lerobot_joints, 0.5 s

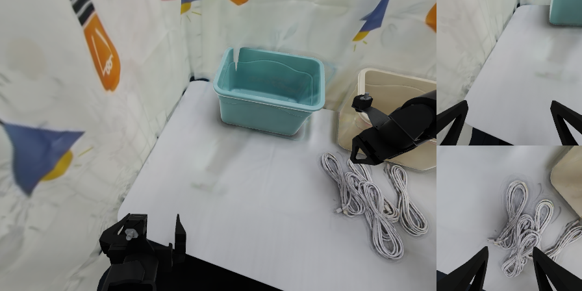R joints -73 69 103 -120 -81 -33 63, 426 -321 151, 4 -2 -100, 36 -93 3, 52. L joints -49 -2 -17 132 -17 15 -27, 289 162 120, 85 7 -53, 1 -99 -12, 99. Torso joints 60. Base. Camera 218 24 557, 50 0 -86, 0 -100 0
{"right_j1.pos": -72.6, "right_j2.pos": 68.6, "right_j3.pos": 103.5, "right_j4.pos": -120.2, "right_j5.pos": -81.1, "right_j6.pos": -33.3, "right_j7.pos": 63.2, "right_grip.pos": 52, "left_j1.pos": -49.1, "left_j2.pos": -2.3, "left_j3.pos": -17.3, "left_j4.pos": 131.5, "left_j5.pos": -17.2, "left_j6.pos": 15.4, "left_j7.pos": -27.3, "left_grip.pos": 99, "t1.pos": 60.0, "forward.pos": 0.0, "left.pos": 0.0, "turn_left.pos": 0.0}

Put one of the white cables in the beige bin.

{"right_j1.pos": -67.7, "right_j2.pos": 74.5, "right_j3.pos": 104.3, "right_j4.pos": -122.4, "right_j5.pos": -84.5, "right_j6.pos": -37.5, "right_j7.pos": 55.5, "right_grip.pos": 53, "left_j1.pos": -49.1, "left_j2.pos": -2.3, "left_j3.pos": -17.3, "left_j4.pos": 131.5, "left_j5.pos": -17.2, "left_j6.pos": 15.4, "left_j7.pos": -27.3, "left_grip.pos": 99, "t1.pos": 60.0, "forward.pos": 0.0, "left.pos": 0.0, "turn_left.pos": -0.1}
